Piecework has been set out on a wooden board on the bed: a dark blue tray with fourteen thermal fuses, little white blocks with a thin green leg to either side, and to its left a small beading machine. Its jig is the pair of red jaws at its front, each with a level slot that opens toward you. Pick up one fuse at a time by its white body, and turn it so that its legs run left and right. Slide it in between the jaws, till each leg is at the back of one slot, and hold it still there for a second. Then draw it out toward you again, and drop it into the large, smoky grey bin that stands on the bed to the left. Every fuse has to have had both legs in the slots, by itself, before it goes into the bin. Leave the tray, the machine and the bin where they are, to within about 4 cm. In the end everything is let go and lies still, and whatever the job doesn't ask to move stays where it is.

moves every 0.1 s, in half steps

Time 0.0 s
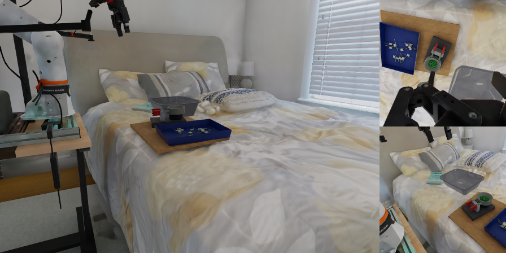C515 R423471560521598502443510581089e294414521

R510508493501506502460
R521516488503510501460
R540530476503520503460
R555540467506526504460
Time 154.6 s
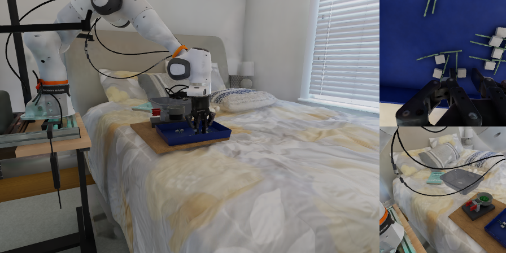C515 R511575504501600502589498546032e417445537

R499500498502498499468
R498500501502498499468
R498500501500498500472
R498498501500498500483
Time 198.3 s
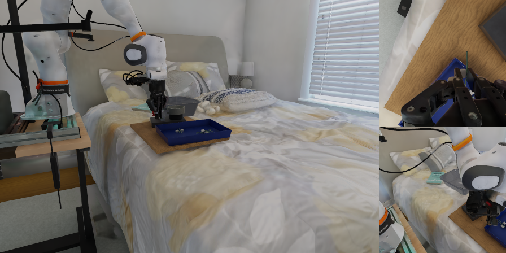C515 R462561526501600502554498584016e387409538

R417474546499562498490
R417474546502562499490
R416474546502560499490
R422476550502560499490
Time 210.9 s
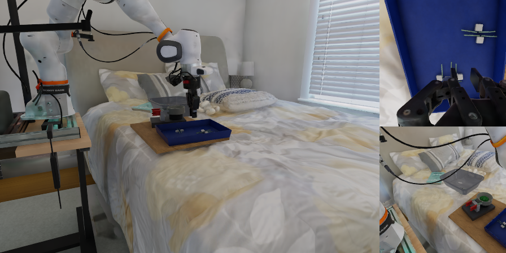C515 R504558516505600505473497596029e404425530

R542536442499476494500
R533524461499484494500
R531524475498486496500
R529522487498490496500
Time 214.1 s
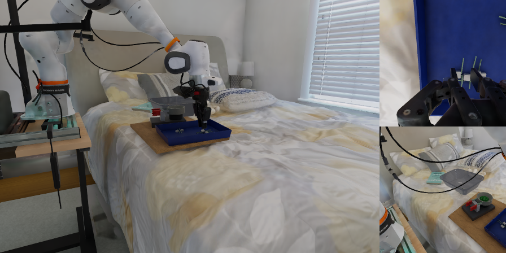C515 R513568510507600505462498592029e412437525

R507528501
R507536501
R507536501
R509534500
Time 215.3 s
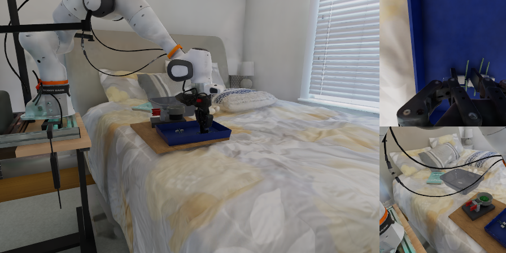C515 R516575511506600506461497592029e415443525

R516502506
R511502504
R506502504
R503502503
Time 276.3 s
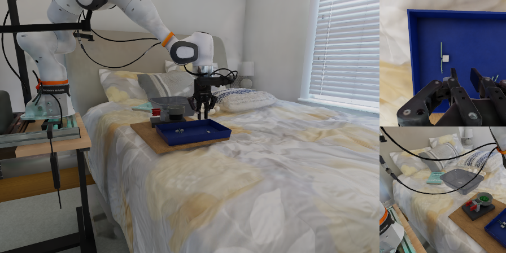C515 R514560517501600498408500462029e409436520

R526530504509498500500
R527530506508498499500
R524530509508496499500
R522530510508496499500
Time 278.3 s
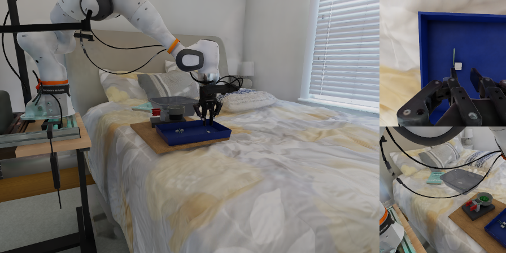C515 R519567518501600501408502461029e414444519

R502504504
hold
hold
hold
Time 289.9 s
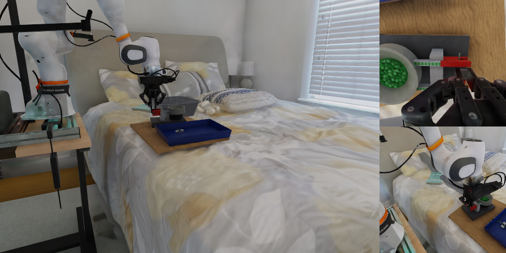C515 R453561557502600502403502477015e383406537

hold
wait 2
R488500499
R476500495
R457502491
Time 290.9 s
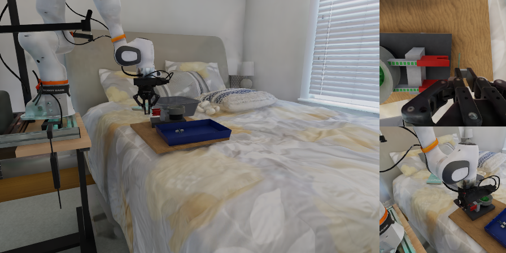C515 R444562556499600502403500477015e380404538

R428430495
R460410513499506494490
R480404524496512495490
R499424542494516496490
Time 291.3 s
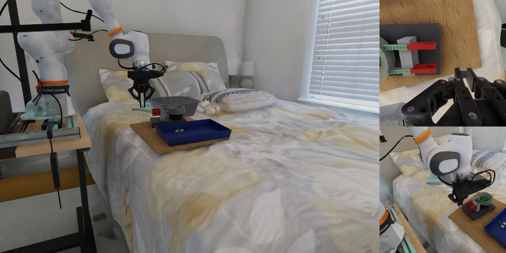C515 R440553560500600503402501481015e369400542

R514448555495518498490
R521470567497520499490
R532484576500520500490
R540494581501522502490
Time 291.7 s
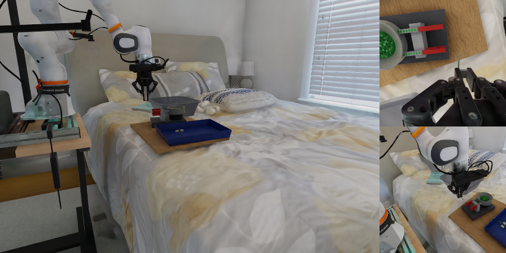C515 R443547570502600501400502491015e365399545

R543500582502520504490
R545504585502520504490
R546506589502522504490
R547506586502522504490
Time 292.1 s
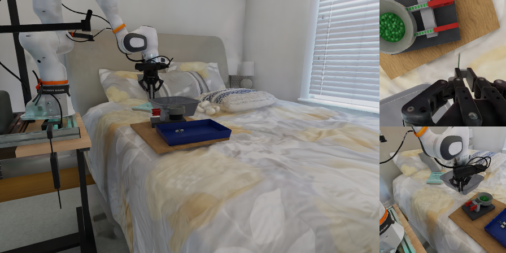C515 R449546582502600500400502502015e372401545

R547506586502522504490
R551506585502522504490
R549508581502520504490
R550510583500520504490
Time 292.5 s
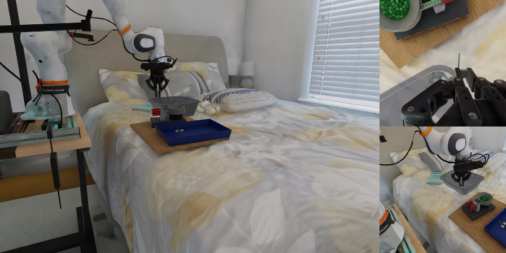C515 R456546595501600500401501512015e380405547

R551512585500520504490
R551512585499520503490
R552516582501520502490
R551518580501520502490
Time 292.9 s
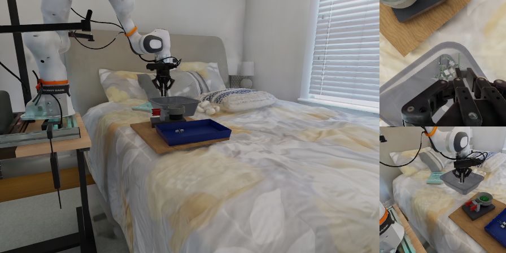C515 R462547607501600500403501523015e388410551

R549522576501518502514
R548522573499516503513
R537512538501514502513
R528502503501514502500
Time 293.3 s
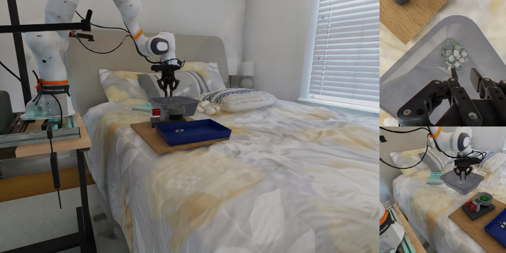C515 R468549616500600500405500530029e393415555

R522490462501518502500
R520482436501522502500
R516480418503526501500
R511478407503528501500
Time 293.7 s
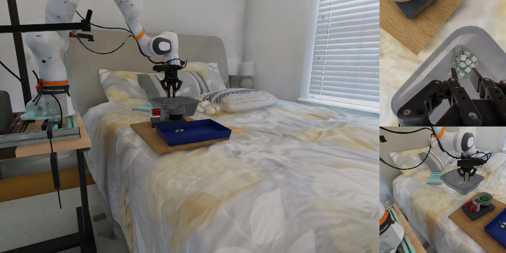C515 R473549608501600499408501540029e394415553

R505478404503530503500
R498480402505530502500
R495484401504530500500
R495486406504530500500
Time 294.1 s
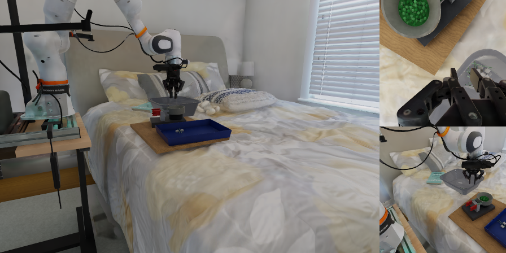C515 R476548593500600498415501553029e393413549

R496488408506530499500
R497488409508530499500
R498490411507530497500
R499490409507530497500
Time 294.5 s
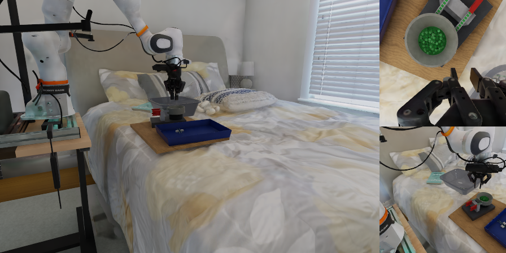C515 R479548579499600498423500564029e391412545

R501490410507532497500
R500490412507530497500
R502492411507530497500
R502492411507532497500
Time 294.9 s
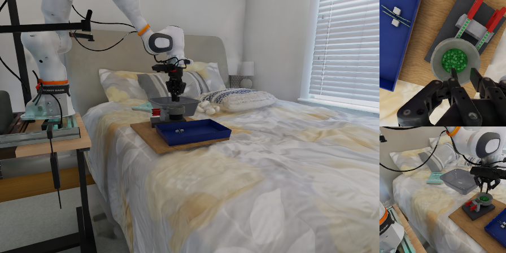C515 R481548565499600499434500575029e391411541

R501492414507530497500
R503492413507530497500
R503494413507532497500
R505494417506530495500
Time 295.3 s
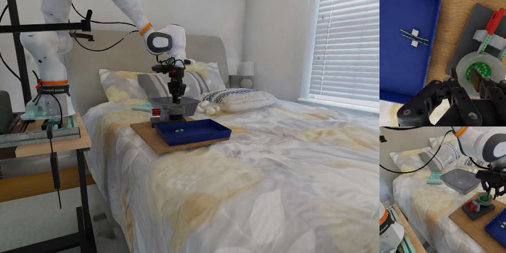C515 R483548550499600499445500584029e391411538

R507502418506530495500
R510512419506532495500
R510520423507530497500
R512540429507530497500
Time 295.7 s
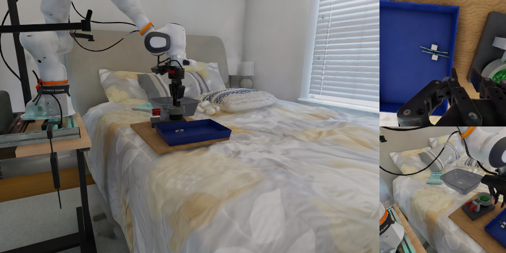C515 R484549536500600499458501591029e391412535

R515556436507530497500
R517564444507530497500
R517554464507524497500
R523550477507520497500
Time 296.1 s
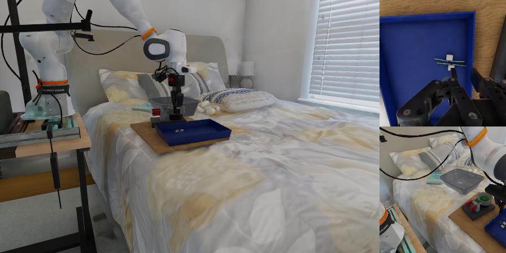C515 R485557527500600499470501595029e395415532

R526544489507518497500
R528540494507516497500
R524534496507514497500
R524530500506510495500
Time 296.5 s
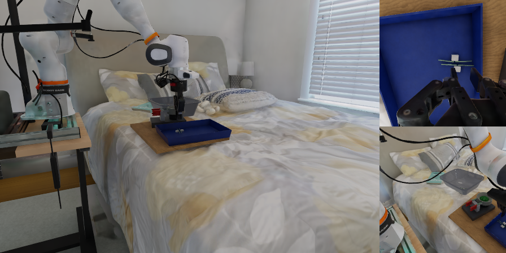C515 R487562526499600500476500597029e399419531

R522526505506508495500
R521524508505506496500
R519522509505504498500
R517516510505504496500
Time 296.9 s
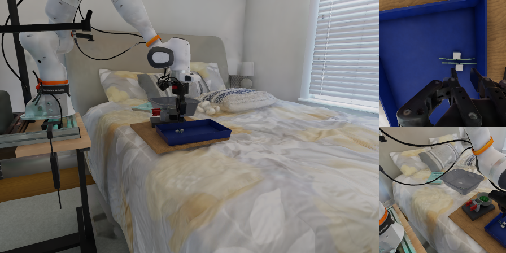C515 R489565526500600500477500597029e401421530

R512512508505504496500
R510508507505504496500
R507506506505504498500
R509508505505504498500
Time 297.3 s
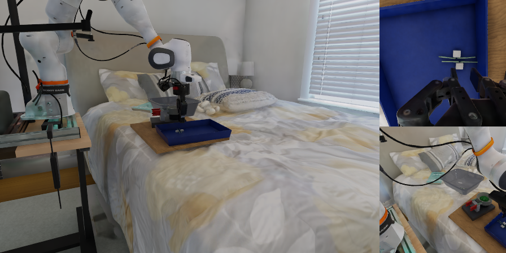C515 R490565526500600500477500597029e402422530

R510512507505504498500
R509514505
R509514505
R509510505
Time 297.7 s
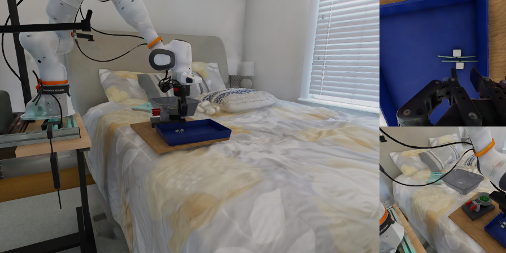C515 R491567526500600501478499598029e403423530

R507506506
R506504504
R504504505
R502504505
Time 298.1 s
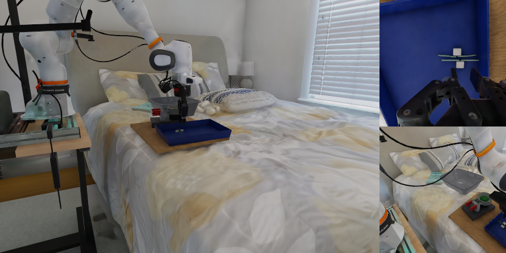C515 R491567526500600502479499598029e403424530

R502504504
R502502504
hold
hold
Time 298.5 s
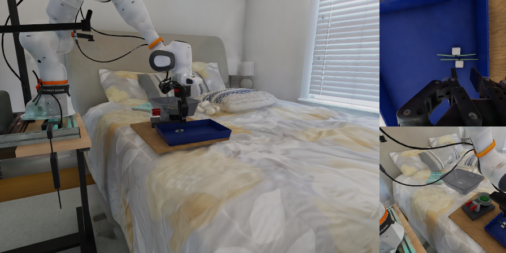C515 R491567527501600502479498598029e404424530

hold
hold
R500508500
R502518499
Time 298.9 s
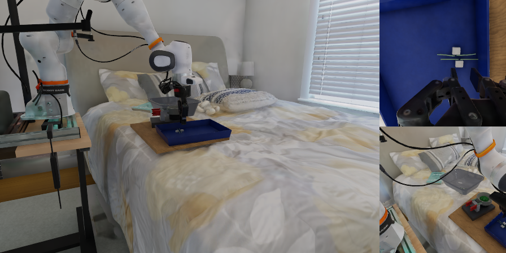C515 R491568527501600503479498598029e404424530

R502526499
R504532498
R504530498
R505520498
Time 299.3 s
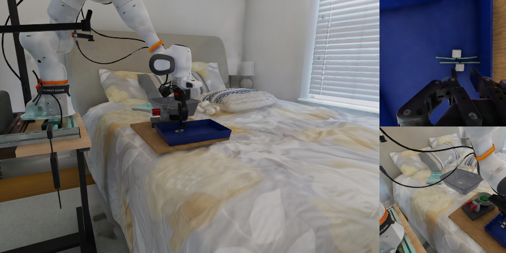C515 R491572527501600503479497598029e405426530

R505518498
R505516498
R505516498
R505516496
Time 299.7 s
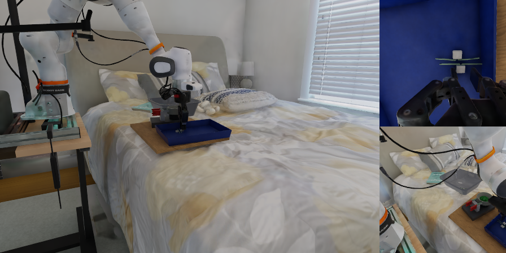C515 R491574527501600503479497598029e406428530

R503516497
R503510497
R503506497
R505502496
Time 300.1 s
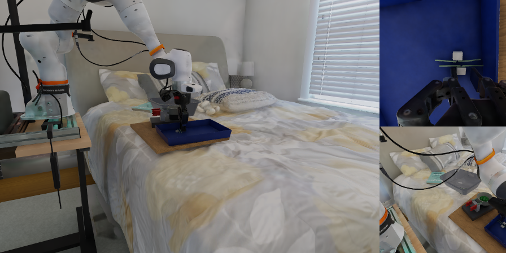C515 R492575528501600503479497598029e407429529

R505502496
R503502497
R502502495
hold
hold
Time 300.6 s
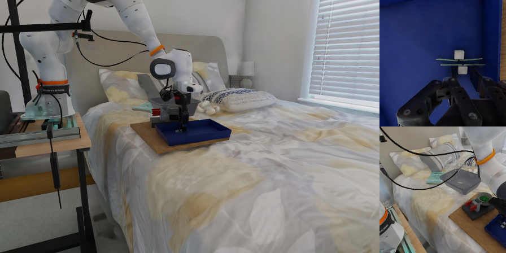C515 R492575527501600503479497598029e407429530

hold
R498500501498498501472
R498498501498498501472
R498498501500498500476
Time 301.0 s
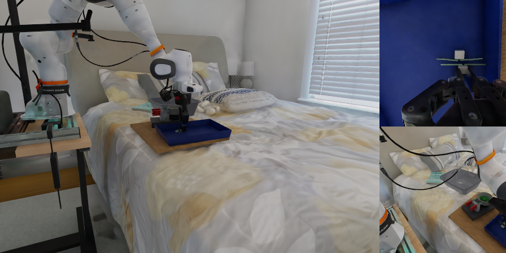C515 R492576527501600503479498598014e408429530

R497498499500500500486
R499498498500500500488
R497498499500500500488
R497498499500500500488
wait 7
R494486501
R488474503
R502472504
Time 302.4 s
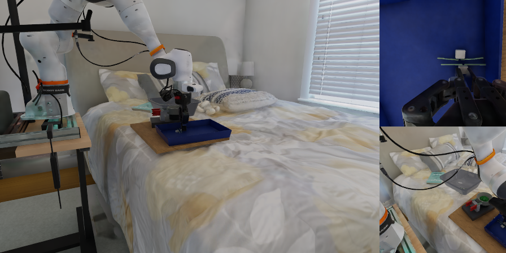C515 R492575527502600502478498598013e407429530

R513474505
R520490506
R525508506
R519512509
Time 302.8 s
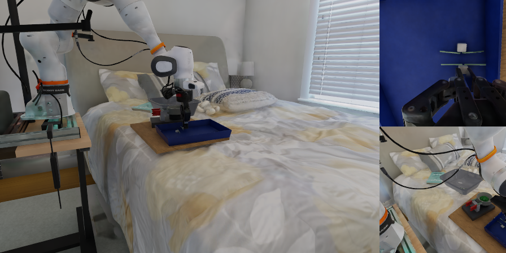C515 R495573526503600502478499598013e407428530

R515516509
R511514510502500504514
R509512509502500504512
R509508509501500502512
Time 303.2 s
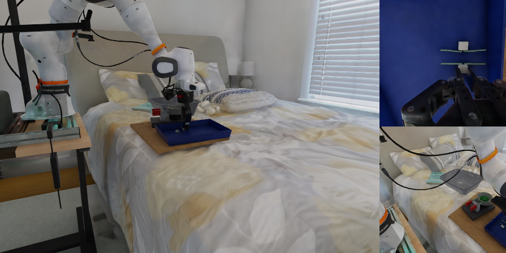C515 R495574526502600502478498598020e408430530

R507506510501500502510
R506506508
R505506506
R503504503
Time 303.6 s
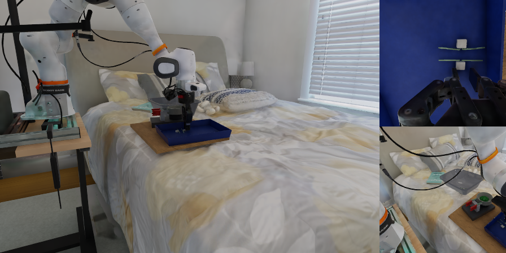C515 R496574527502600503478498598025e408430530

hold
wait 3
R489486500
R479474503
R479458503
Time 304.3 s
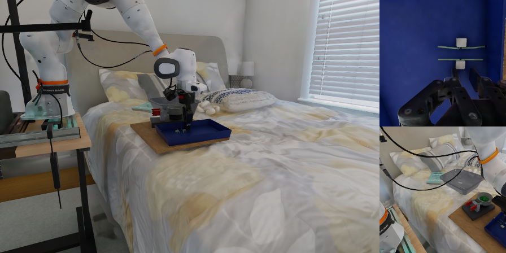C515 R497574528502600503478498598025e408430530

R479444503
R478432501
R477426502
R477442503501546502500
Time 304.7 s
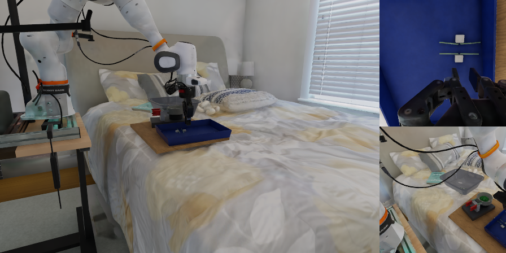C515 R497567527502600502481498598025e406427531

R476460504502590504500
R476478504503626503500
R476488506503642503500
R478490505503648503500
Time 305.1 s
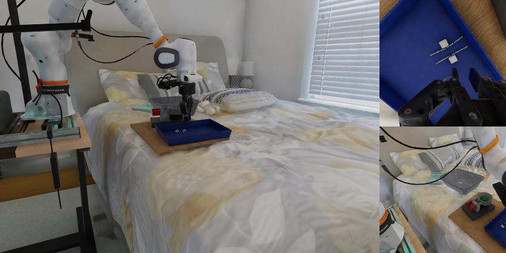C515 R496565528501600502539498592025e405425536

R479490503503650503500
R474492496503622503500
R470496492505592502500
R466502489504570500500
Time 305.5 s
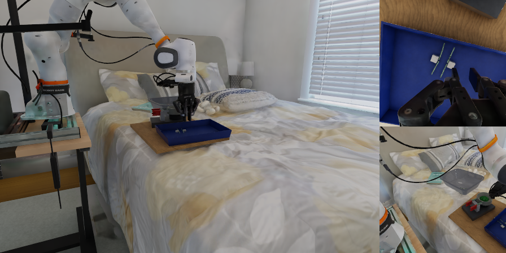C515 R496565528501600501584498554025e405425542

R465506485504560500500
R471502489502542499500
R480504496502538499500
R490504502501538497500
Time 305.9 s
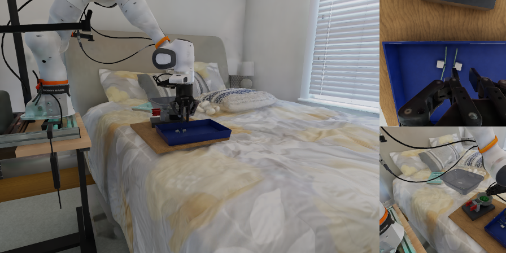C515 R493566527500600501594499533025e405425543

R493504503503534497500
R494506501501522497500
R492506497501512497500
R491506495501508497500
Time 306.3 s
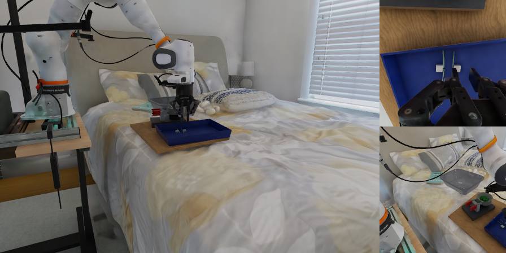C515 R493566528500600501597499524025e405425544

R493506494501506497500
R496508495
R498512496
R501512497
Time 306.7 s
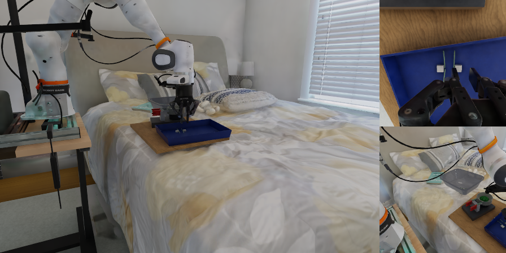C515 R493567527501600502598499521025e405425544

R502510499
R502506499
R504504500
R504502500
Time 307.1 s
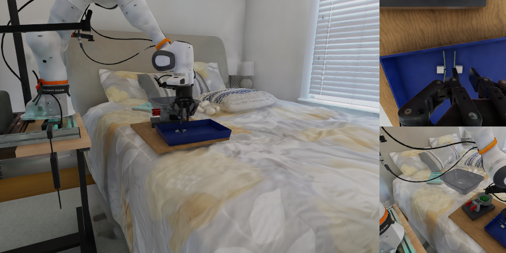C515 R493567527501600502598499521025e406425544

hold
hold
hold
hold
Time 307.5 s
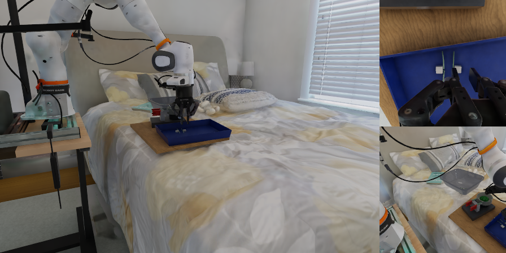C515 R494568527502600502598498521025e406426545

hold
hold
hold
hold
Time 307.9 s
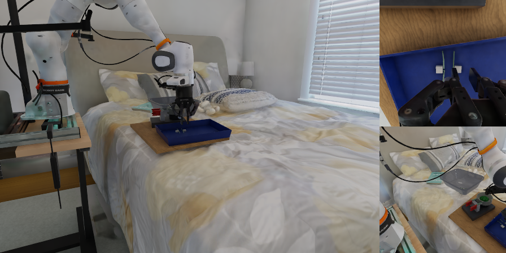C515 R494568527502600502598498522025e406426545

R491500495
R485502491
R482502488
R483506490
R487510495
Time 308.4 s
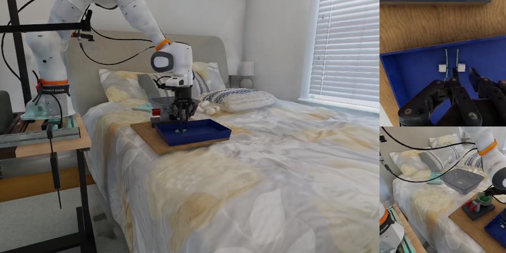C515 R492569526502600501598498522025e406426544

R492506497
R495504498
R496502500
hold
R498504501
R501508502
R503508501
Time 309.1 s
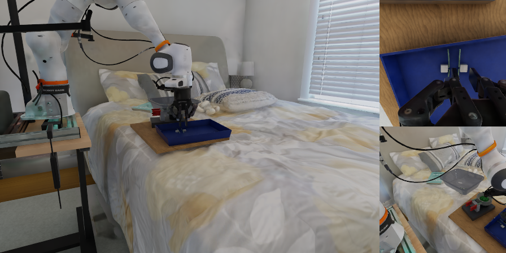C515 R492570525502600501598498522025e406426545

R505510502
R505506502
R506504504
R506502504
